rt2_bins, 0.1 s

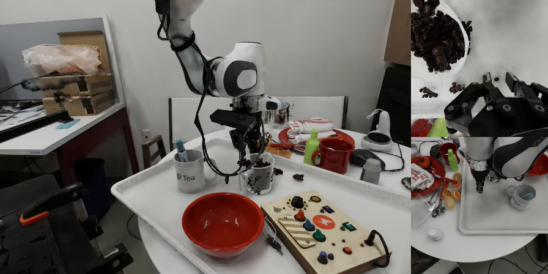R 669 53 30, -3 0 -100, -1 100 0, 31. Camera 155 -369 396, 59 71 -39, 75 -66 -7

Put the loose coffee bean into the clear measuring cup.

0 128 128 127 128 128 128 162
